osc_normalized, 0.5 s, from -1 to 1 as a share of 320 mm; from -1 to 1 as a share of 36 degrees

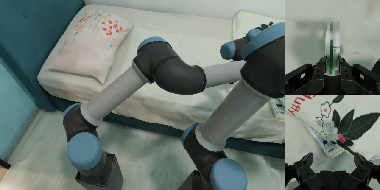R 466 -657 209, 17 -12 -98, -53 -85 1, 85. L 585 -361 92, 0 1 -100, -93 -38 0, 22. Camera -194 1 864, 59 11 -80, 19 -98 0

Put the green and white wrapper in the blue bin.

[0.000, 0.000, 0.000, 0.000, 0.000, 0.000, -1.00, -0.023, 0.077, 0.043, -0.007, -0.004, 0.056, 1.00]
